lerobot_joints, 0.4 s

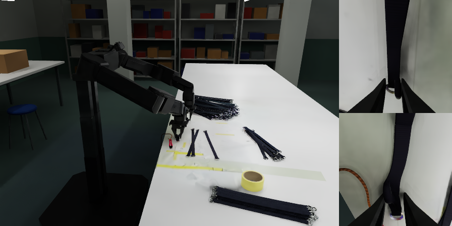R joints -68 16 103 -73 -66 20 66, 435 -39 13, -2 -1 -100, 99 -11 -2, 27. L joints 62 -33 -80 61 37 -62 -51, 486 226 23, 1 -2 -100, -99 12 -1, 23. Camera 527 -1490 691, -9 93 -34, 100 10 0
{"right_j1.pos": -68.0, "right_j2.pos": 15.9, "right_j3.pos": 102.9, "right_j4.pos": -73.0, "right_j5.pos": -66.0, "right_j6.pos": 19.6, "right_j7.pos": 65.5, "right_grip.pos": 27, "left_j1.pos": 62.2, "left_j2.pos": -33.2, "left_j3.pos": -80.1, "left_j4.pos": 61.4, "left_j5.pos": 37.4, "left_j6.pos": -62.5, "left_j7.pos": -51.4, "left_grip.pos": 23}

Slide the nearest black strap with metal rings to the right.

{"right_j1.pos": -69.7, "right_j2.pos": 18.8, "right_j3.pos": 103.6, "right_j4.pos": -73.9, "right_j5.pos": -64.0, "right_j6.pos": 24.6, "right_j7.pos": 63.3, "right_grip.pos": 17, "left_j1.pos": 59.9, "left_j2.pos": -36.6, "left_j3.pos": -79.9, "left_j4.pos": 68.1, "left_j5.pos": 44.0, "left_j6.pos": -56.1, "left_j7.pos": -58.7, "left_grip.pos": 17}
